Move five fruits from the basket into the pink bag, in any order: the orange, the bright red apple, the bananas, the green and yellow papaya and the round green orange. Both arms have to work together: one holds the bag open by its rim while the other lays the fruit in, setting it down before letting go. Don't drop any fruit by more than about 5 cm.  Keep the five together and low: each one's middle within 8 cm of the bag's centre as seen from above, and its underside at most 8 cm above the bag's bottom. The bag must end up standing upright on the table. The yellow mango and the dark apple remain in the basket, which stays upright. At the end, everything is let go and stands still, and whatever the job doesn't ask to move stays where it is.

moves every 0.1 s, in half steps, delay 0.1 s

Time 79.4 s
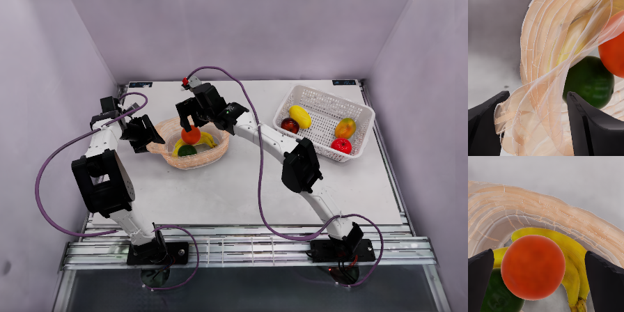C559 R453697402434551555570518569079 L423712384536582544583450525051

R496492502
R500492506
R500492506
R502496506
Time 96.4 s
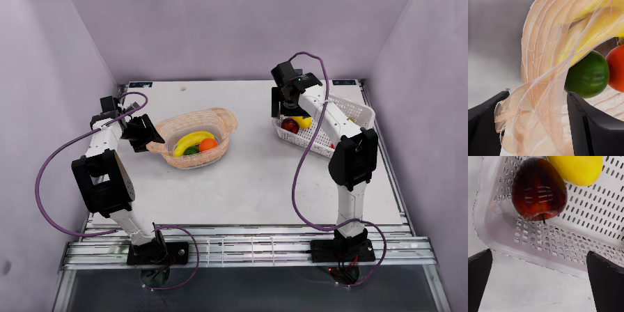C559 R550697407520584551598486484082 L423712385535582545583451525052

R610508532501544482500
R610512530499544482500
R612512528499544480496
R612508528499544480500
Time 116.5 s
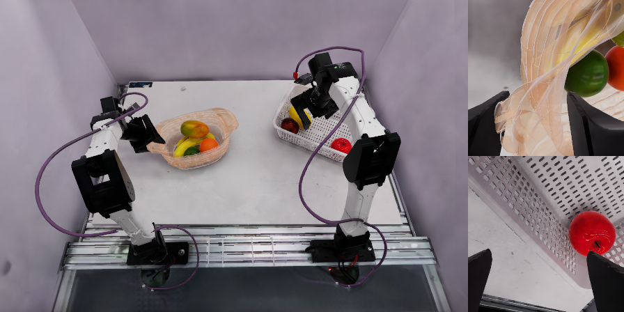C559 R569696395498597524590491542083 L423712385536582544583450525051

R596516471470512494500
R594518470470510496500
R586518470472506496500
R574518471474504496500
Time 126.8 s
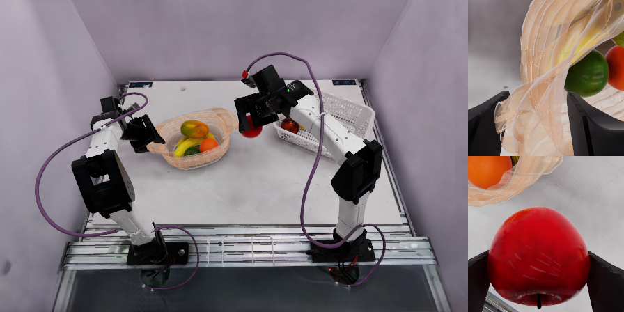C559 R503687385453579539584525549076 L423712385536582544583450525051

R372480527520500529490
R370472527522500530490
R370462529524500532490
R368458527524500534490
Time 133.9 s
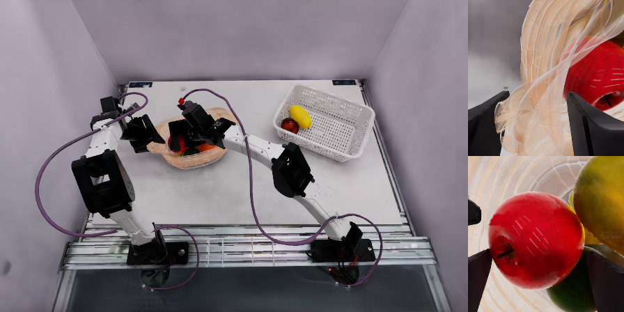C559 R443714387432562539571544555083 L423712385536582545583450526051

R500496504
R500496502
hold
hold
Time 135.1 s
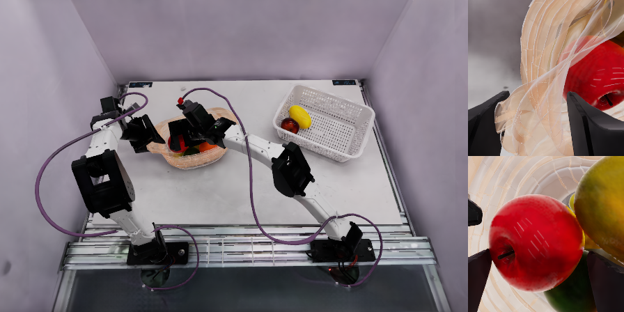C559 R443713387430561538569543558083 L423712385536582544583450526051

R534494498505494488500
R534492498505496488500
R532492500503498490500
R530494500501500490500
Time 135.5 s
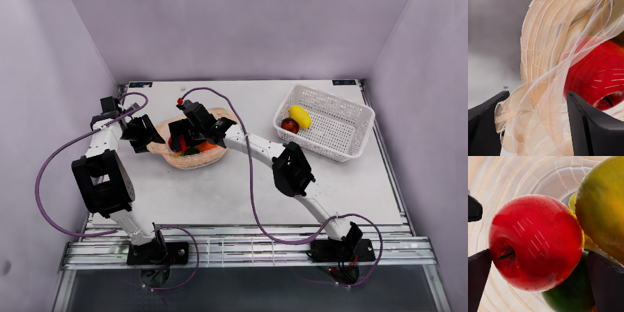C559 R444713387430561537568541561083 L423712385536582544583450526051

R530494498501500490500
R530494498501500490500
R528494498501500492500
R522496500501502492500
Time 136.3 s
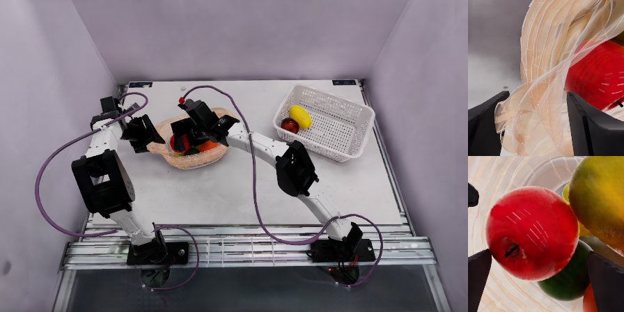C559 R447712386432563536568538562083 L423712385536582544583450526051

R502504506
R500502504
R500502504
R500502504
R500502504
R500502504
R500502504
R500502504
R500502504
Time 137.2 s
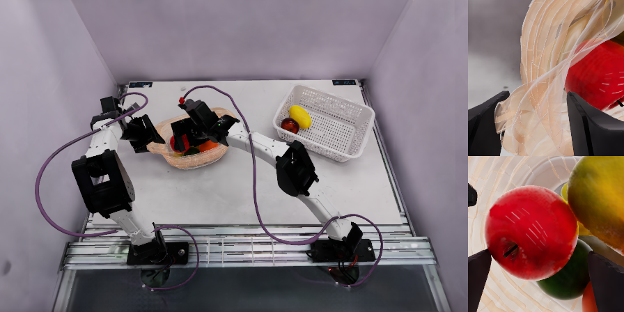C559 R447712386432564536569538562084 L423712385536582544583450526051

R498502504
R505482508
R511462515
R515444517
R515432517502498506500
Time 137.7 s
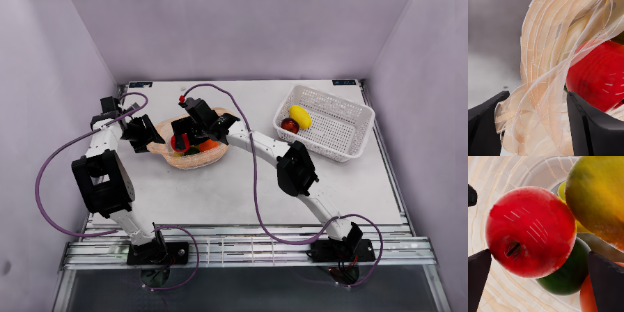C559 R450707389435564540572535560084 L423712385536582544583450526051

R506436498499490510500
R496446474497482512500
R487436459497476516500
R483412455502474522500
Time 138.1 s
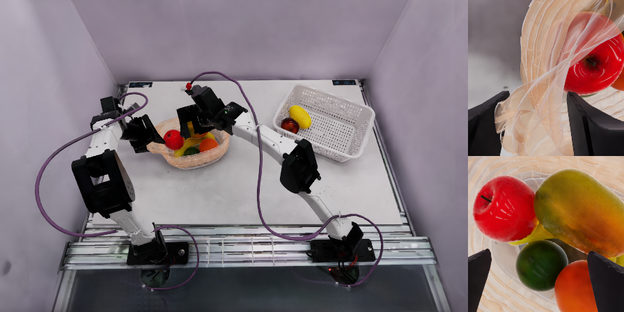C559 R455703394437564544575533558084 L423712385536582544583450526051

R483390451504474526500
R485374451506472530500
R479390456504474528500
R475424458502476524500
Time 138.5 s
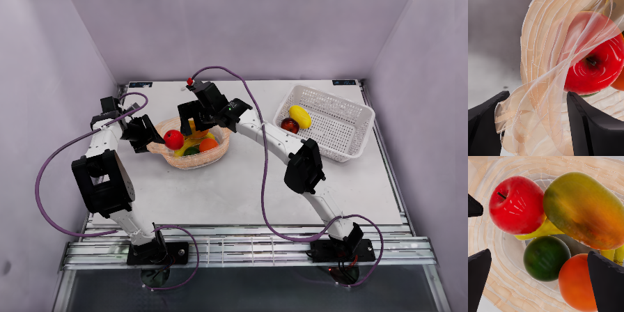C559 R456692393433560544571535561084 L423712385536582544583450526051

R471454460499476520500
R469468462499478518500
R469464462499478518500
R469462462499478518500
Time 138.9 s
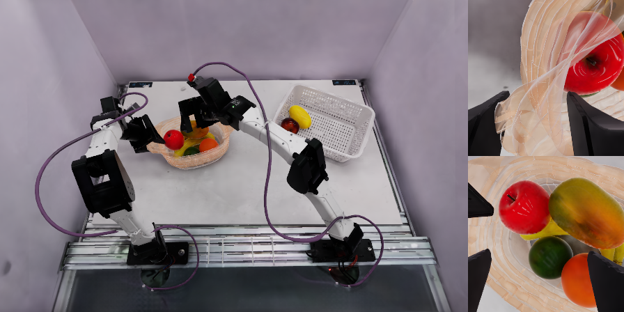C559 R457692393432559544571536561084 L423712385536582544583450526051

R470458464499480518500
R476460468501482516500
R484472477499486510500
R489490483498490506500
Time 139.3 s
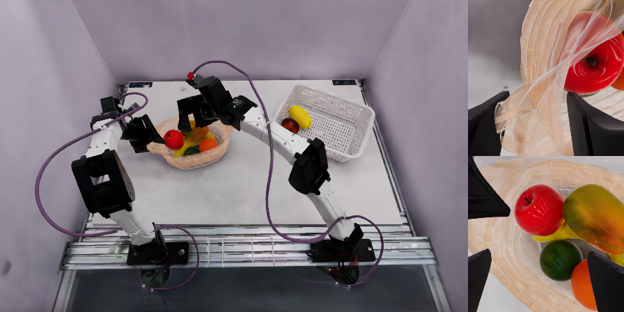C559 R454685390426553541564540565084 L423712385536582544583450525051

R491506489496494502500
R494512496
R496512498
R498512502
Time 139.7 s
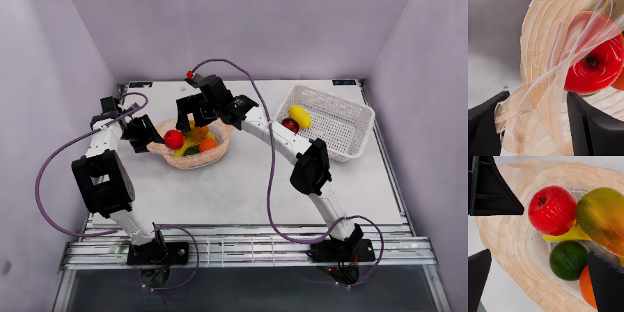C559 R454685389424552538561542567084 L423712385536582544583450525051

R498512502
R500512502
R498512502
R500510502
R500510502
R500510502
R500510502
R500510502
R500510502
R500508502
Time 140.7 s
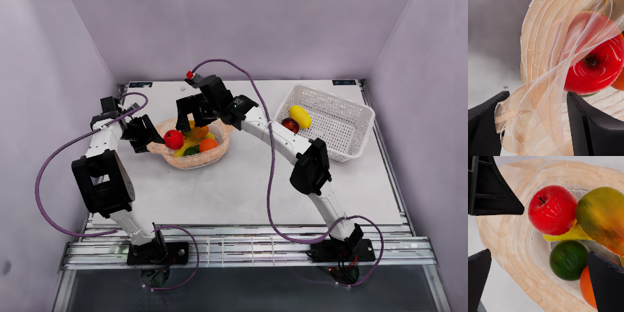C559 R453685389424553537562542567084 L423712385536582544583450525051

R500504502
hold
hold
hold
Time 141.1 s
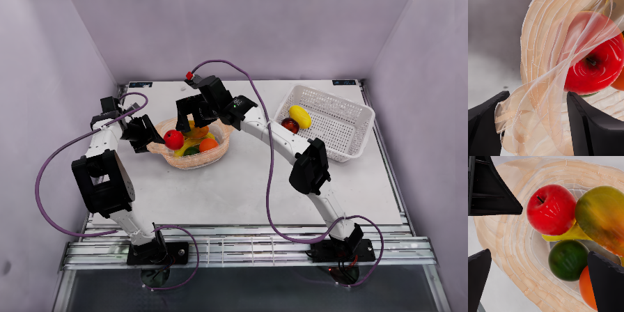C559 R453686389424553537562542567084 L423712385536582544583450525051

hold
hold
L500500500500500500514
L500500500500500500511
L500500500500500500510
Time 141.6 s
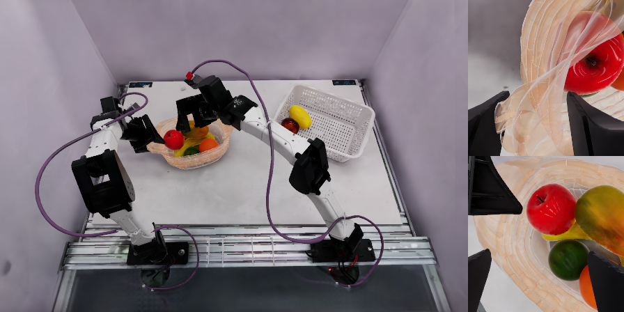C559 R453686389424553537562542567084 L423712385536582544583450525062

hold
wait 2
L494490498500500500507
L488480493500500500507
L477454486500500500516
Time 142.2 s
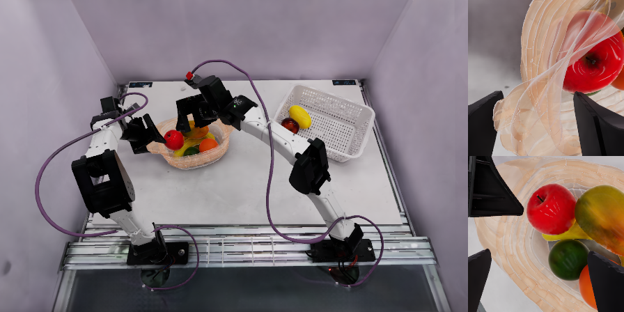C559 R453686389424553537562542567084 L423711384536583543583451525069

L465428484502500500512
L448392476504498500513
L442372466502500498506
L462400465
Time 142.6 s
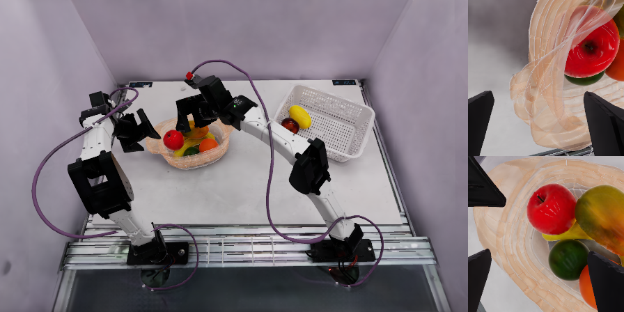C559 R453686389424553537562542567084 L415700383533583545584452527083

L488438469498504494500
L514486473495506492500
L517498481495506492500
L515494493499504492500
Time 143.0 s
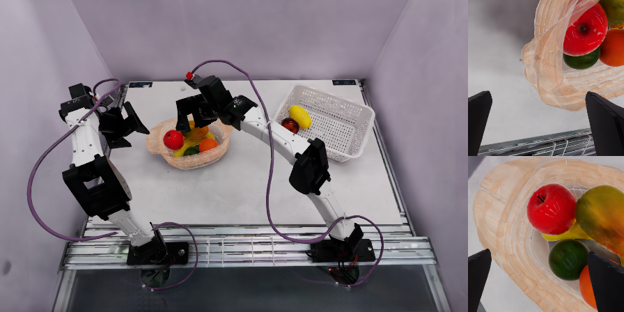C559 R453686389424553537562542567084 L412693379533583544584453527084

L512494497500504494500
L508494499502502494500
L506494502
L502496504
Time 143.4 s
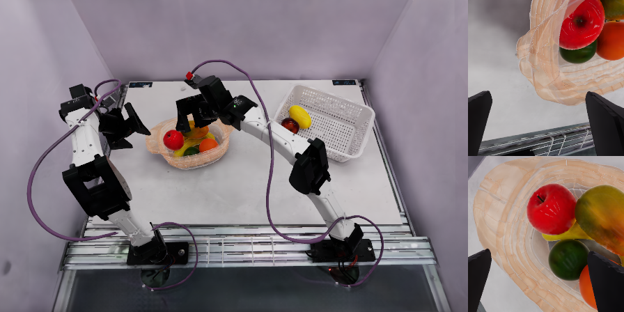C559 R453686389424553537562542567084 L413693379536583543583450526084

L502498502
hold
hold
hold
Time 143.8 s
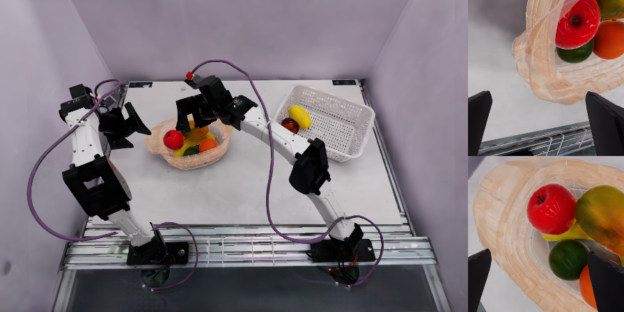C559 R453686389424553537562542567084 L414692379536582544583450525084

hold
hold
hold
hold
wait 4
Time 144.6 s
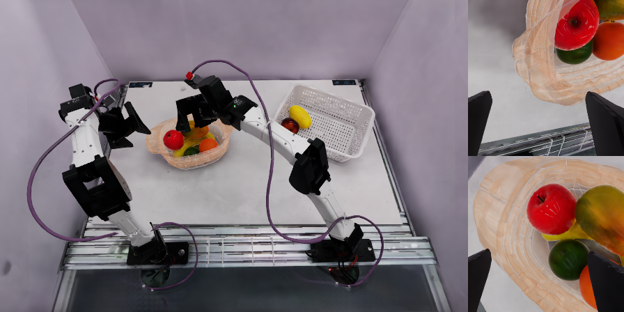C559 R453686389424553537562542567084 L414692379536582545583450525084

hold
hold
hold
hold
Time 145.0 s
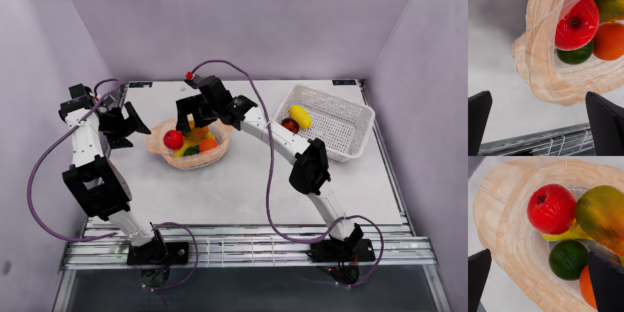C559 R453686389424553537562542567084 L414692379536582545583450525084

done
